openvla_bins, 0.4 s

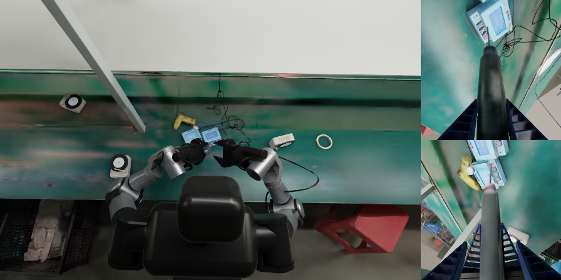R 24 47 1049, -55 -16 82, -2 98 18, 62. L -18 39 1090, 43 -17 89, 1 -98 -19, 35. Camera 1282, 1 -34 -94

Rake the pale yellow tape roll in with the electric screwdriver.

112 128 122 128 128 128 151 128 128 128 128 128 128 0
